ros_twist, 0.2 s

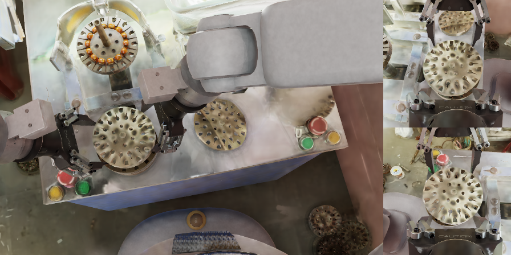R 307 85 94, -10 43 -90, 98 22 0, 80. L 286 178 96, 12 -42 -90, -97 -25 -1, 80. Camera 126 13 836, 24 -1 -97, -6 -100 0

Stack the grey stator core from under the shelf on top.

right_twist: {linear: {x: -0.003, y: -0.001, z: -0.012}, angular: {x: -0.01, y: 0.02, z: 0.00}}
right_gripper: {position: 0.076}
left_twist: {linear: {x: -0.003, y: -0.002, z: -0.006}, angular: {x: 0.00, y: -0.02, z: 0.00}}
left_gripper: {position: 0.076}
